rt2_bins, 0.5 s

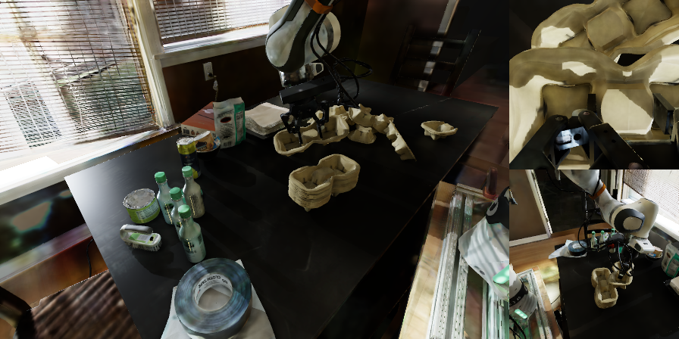R 475 -131 167, -30 -5 -95, 74 62 -27, 56. Camera 199 506 540, 50 -64 -58, -80 -59 -4

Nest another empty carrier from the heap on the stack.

0 92 145 126 169 126 186 208
